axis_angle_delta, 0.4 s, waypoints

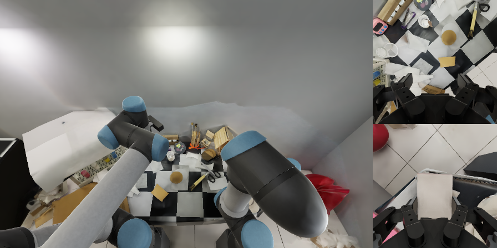R 250 -415 26, 0 0 -100, -72 70 0, 63. L 328 219 301, -3 0 -100, -68 -73 3, 85. Camera -102 21 962, 68 2 -74, 2 -100 -1

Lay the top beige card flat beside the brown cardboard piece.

right position: 0.2 0.1 3.0; rotation: -0.17 -0.09 -0.98 0.2; gripper: 5.2
left position: 0.0 0.0 0.0
